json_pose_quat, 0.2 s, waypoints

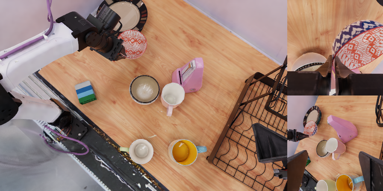R 323 -188 358, 73 62 -30, 38 -72 -58, 86. L 327 275 124, 34 5 -94, 93 10 34, 4. Camera 132 2 763, 19 17 -97, 65 -76 0
{"right": {"position": [0.323, -0.188, 0.358], "rotation": [0.371, -0.805, -0.023, -0.462], "gripper": 0.086}, "left": {"position": [0.327, 0.275, 0.124], "rotation": [0.110, 0.658, 0.732, 0.136], "gripper": 0.004}}

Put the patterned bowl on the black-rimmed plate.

{"right": {"position": [0.323, -0.187, 0.358], "rotation": [0.372, -0.805, -0.024, -0.462]}, "left": {"position": [0.386, 0.340, 0.136], "rotation": [0.120, 0.556, 0.803, 0.178], "gripper": 0.000}}
